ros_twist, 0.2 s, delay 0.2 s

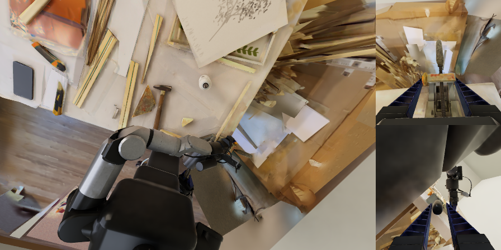R -6 -153 42, 90 34 27, 1 -65 76, 37. L 237 -297 35, -3 -77 -63, -100 4 0, 78. Camera 571 96 769, -38 -17 -91, 39 -92 1

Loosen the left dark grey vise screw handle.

right_twist: {linear: {x: -0.003, y: -0.002, z: -0.001}, angular: {x: 0.00, y: 0.00, z: 0.00}}
right_gripper: {position: 0.037}
left_twist: {linear: {x: 0.000, y: 0.000, z: 0.000}, angular: {x: 0.00, y: 0.00, z: 0.00}}
left_gripper: {position: 0.050}
